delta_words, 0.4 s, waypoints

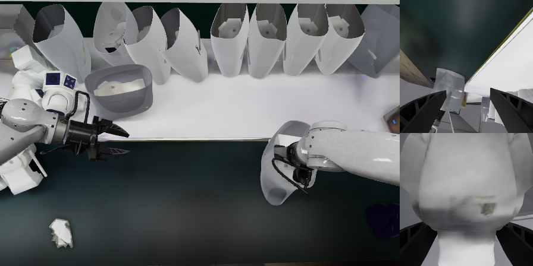R 291 718 248, 4 97 23, -99 0 17, 65. L -218 669 268, 80 59 3, -21 23 95, 68. Camera 856, 1 91 41, 100 -1 0

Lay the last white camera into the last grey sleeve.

R left 2 down 3 near 1 tipaway 0 open 15 L right 0 close 1
